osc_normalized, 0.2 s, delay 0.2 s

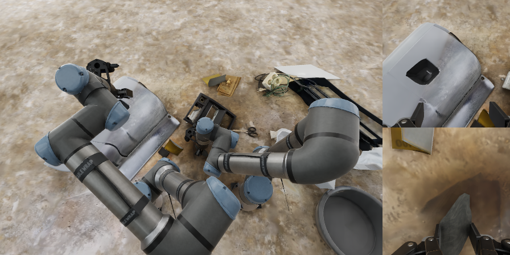R 262 -45 41, 0 0 -100, 85 -53 0, 42. L 370 316 438, 48 0 -87, 1 -100 1, 88. Camera -118 36 1047, 47 -3 -88, -6 -100 0

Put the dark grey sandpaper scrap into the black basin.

[0.000, 0.000, 0.075, 0.000, 0.000, 0.000, 0.10, 0.000, 0.000, 0.000, 0.000, 0.000, 0.000, -1.00]
